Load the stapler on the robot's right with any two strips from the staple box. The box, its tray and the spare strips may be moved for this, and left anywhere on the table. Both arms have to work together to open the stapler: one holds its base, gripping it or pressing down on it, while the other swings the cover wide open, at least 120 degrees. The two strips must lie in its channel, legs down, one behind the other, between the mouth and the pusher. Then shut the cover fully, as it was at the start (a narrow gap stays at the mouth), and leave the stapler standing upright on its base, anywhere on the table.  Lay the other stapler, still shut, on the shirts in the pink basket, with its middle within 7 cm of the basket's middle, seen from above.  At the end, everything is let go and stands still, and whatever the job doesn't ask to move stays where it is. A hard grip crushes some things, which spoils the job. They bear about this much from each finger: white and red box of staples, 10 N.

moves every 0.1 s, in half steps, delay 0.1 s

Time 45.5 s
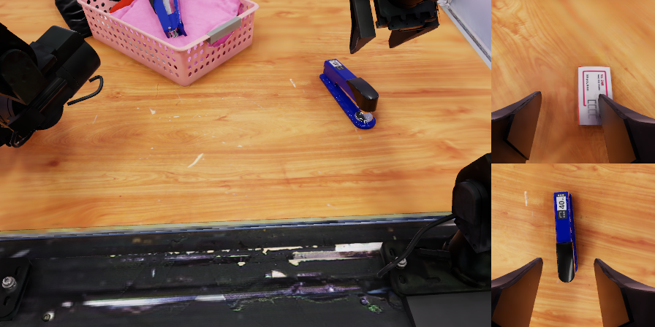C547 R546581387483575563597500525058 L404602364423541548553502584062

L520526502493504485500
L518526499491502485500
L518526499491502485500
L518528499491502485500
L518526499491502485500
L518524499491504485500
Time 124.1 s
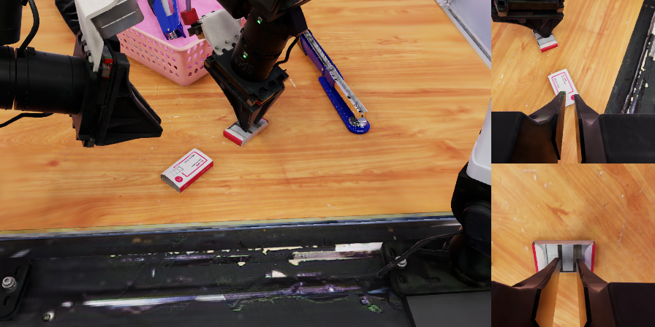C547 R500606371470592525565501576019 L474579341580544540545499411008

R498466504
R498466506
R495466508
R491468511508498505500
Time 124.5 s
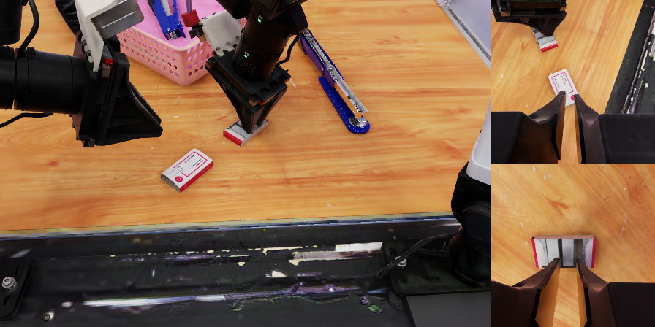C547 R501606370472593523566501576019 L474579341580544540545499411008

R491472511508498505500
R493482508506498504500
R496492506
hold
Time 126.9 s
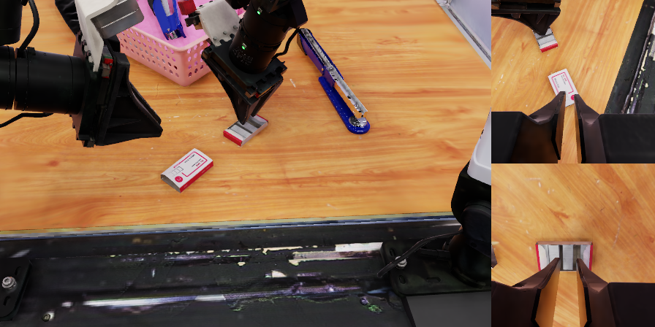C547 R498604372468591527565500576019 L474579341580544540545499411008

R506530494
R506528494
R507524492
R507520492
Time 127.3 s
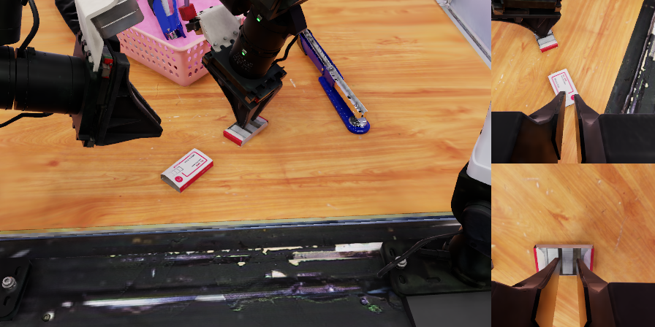C547 R498606372468591527565500576019 L474579341580544540545499411008

R507516492
R509516493
R509516491
R509516493
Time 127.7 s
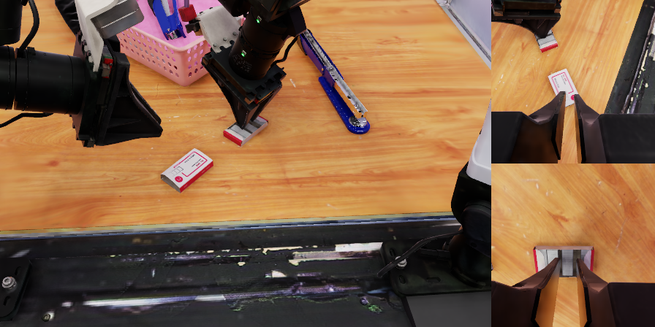C547 R498606372468591527565500576019 L474579341580544540545499411008

R507512492
R506512494
R506510494
R507510492
R506510494
R506510494
R506510494
R506510494
R506510494
R506510494
R506510494
R506498494
R506486494
R506476494
R506464494
R506466494
R504466496
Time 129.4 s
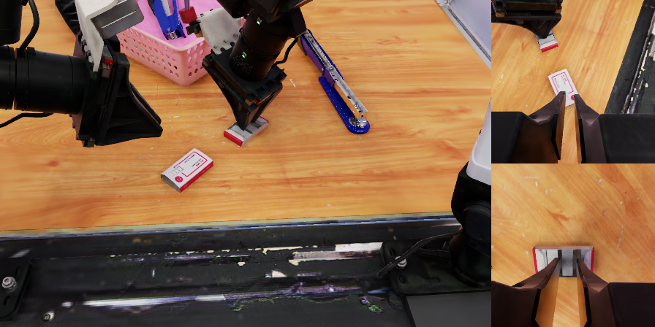C547 R499606372468591526565500576019 L474579341580544540545499411008

R500466500
R498466502
R498466502
R494466506
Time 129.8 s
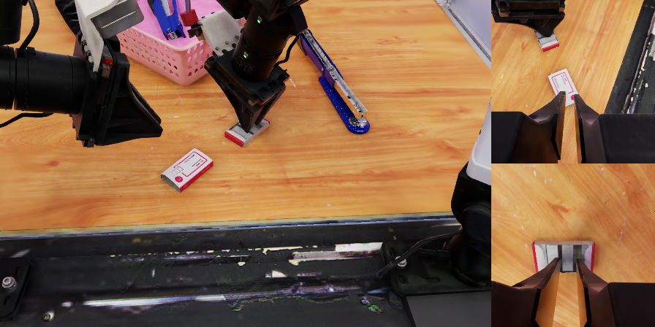C547 R500606370471593524565501576019 L474579341580544540545499411008

R489468511506500506500
R485470515507500509500
R487478511508500507500
R491490507506500504500
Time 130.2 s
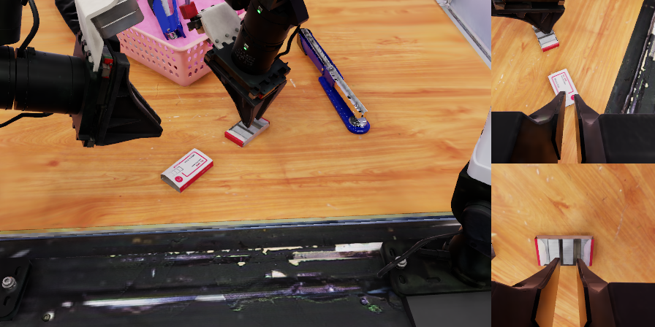C547 R500603371471592524565501576019 L474579341580544540545499411008

R496500504
R496502504
R496502502
R496502502
R496502502
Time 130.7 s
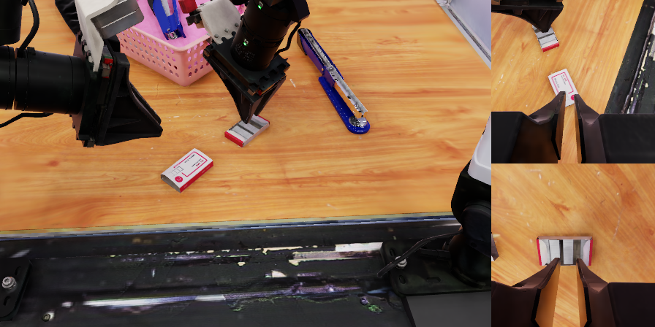C547 R500602371469592525565501576019 L474579341580544540545499411008

hold
R500504500
R502504498
R504504496
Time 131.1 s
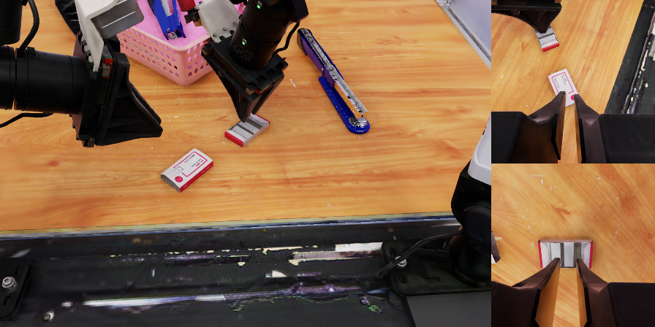C547 R499602372468591526565500576019 L474579341580544540545499411008

R504506496
R504506496
R508502495
R515500491
R513500491
R510498495
R506498498
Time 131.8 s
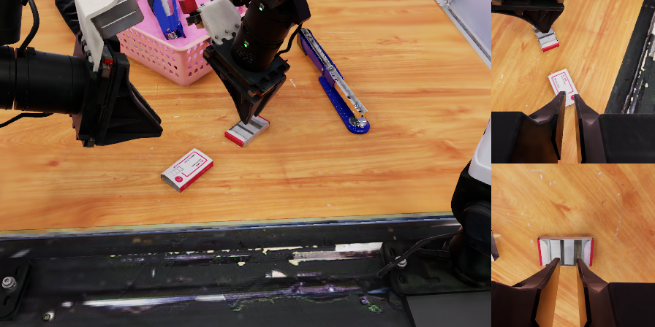C547 R500602371469591526565500576019 L474579341580544540545499411008

R506500498
R506500498
R506500498
R506500498
R506500498
R506500498
R506500498
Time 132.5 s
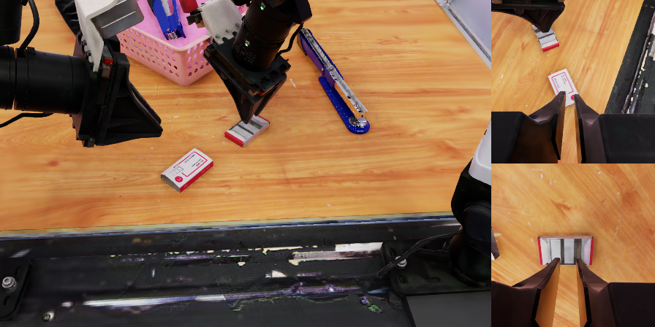C547 R500602371468591526565500576019 L474579341580544540545499411008

R506500498
R504502500
hold
R504502500
R506502502498502498500
R506512502
R504518502
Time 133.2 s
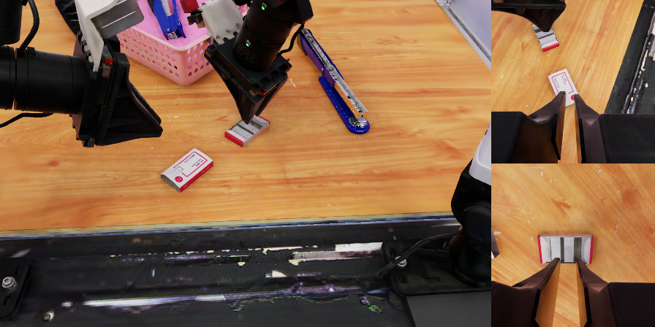C547 R500602370469591526564500577019 L474579341580544540545499411008

R504524504
R502526506
R497528510
R495528512
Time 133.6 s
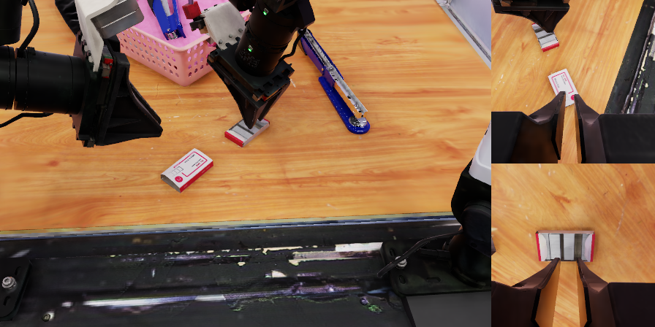C547 R501603369469592525564500577019 L474579341580544540545499411008

R495530510
R495534510
R495530510
R495524510
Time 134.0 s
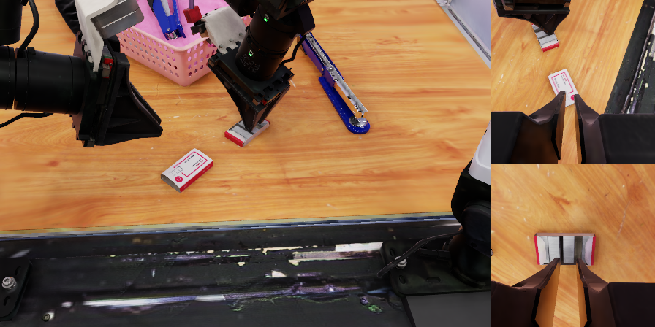C547 R501605370469592526564500577019 L474579341580544540545499411008

R495520510
R495518510
R497518508
R497518508
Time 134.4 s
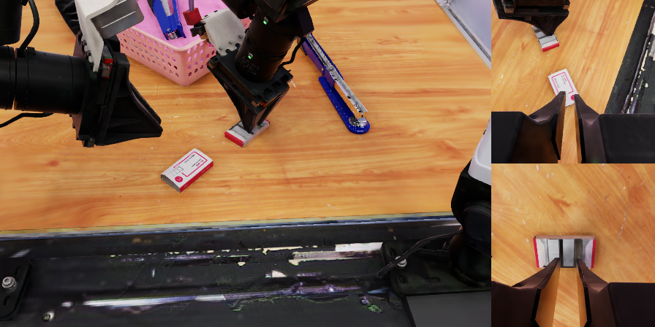C547 R501606370469591526564500577019 L474579341580544540545499411008

R500516506
R500510506
R500510504
R500510504
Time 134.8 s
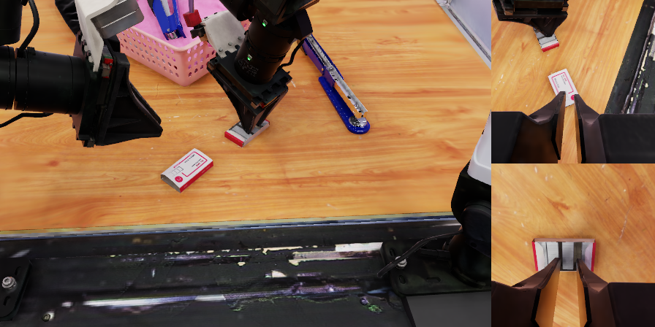C547 R501607370469591526565501576019 L474579341580544540545499411008

R500510504
R500508504
R500508504
R500508504
R500508504
R500508504
R500508504
R500508502
R500498502
R500486502
R500474504
R500464504
R500464502
R500466504
